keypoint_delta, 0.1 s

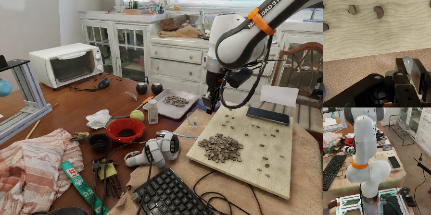R 193 394 643, -2 100 1, -66 0 -76, 14. Camera 501, 0 51 86, 100 0 0

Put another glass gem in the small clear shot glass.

R463502513495500488516500506
